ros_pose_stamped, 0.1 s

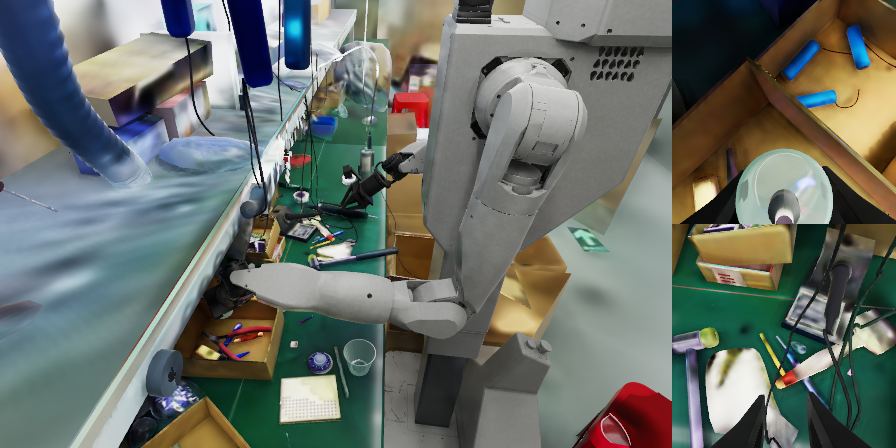R 362 -223 150, 74 11 -66, 15 -99 1, 26. L 616 215 106, 46 -39 -79, -65 -76 -1, 45. Camera 228 883 840, 12 -82 -56, -99 -15 0
right_pose: {position: {x: 0.3621, y: -0.2234, z: 0.1501}, orientation: {x: -0.908, y: -0.070, z: -0.412, w: 0.027}}
right_gripper: {position: 0.0258}
left_pose: {position: {x: 0.6155, y: 0.2151, z: 0.1060}, orientation: {x: 0.887, y: -0.331, z: 0.302, w: 0.109}}
left_gripper: {position: 0.0446}

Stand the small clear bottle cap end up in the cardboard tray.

right_pose: {position: {x: 0.3622, y: -0.2236, z: 0.1500}, orientation: {x: -0.908, y: -0.070, z: -0.412, w: 0.027}}
right_gripper: {position: 0.0263}
left_pose: {position: {x: 0.6410, y: 0.2160, z: 0.0861}, orientation: {x: 0.884, y: -0.334, z: 0.306, w: 0.114}}
left_gripper: {position: 0.0348}
